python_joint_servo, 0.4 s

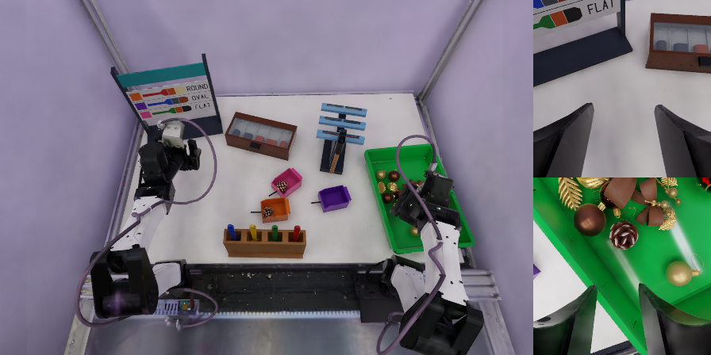R joints -20 48 32 -39 -2 13, 199 -359 96, 53 -15 -83, -48 -86 -16, 42. L joints 4 67 36 13 15 5, 379 291 195, 93 -19 -30, -21 -98 0, 64. Camera -157 29 973, 48 2 -88, 0 -100 -3
right.servo_j([-0.348, 0.834, 0.551, -0.684, -0.036, 0.227])
right.gripper.move(0.042)
left.servo_j([0.066, 1.177, 0.633, 0.235, 0.266, 0.086])
left.gripper.move(0.064)

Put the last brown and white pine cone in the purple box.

right.servo_j([-0.413, 0.839, 0.534, -0.642, -0.049, 0.263])
right.gripper.move(0.043)
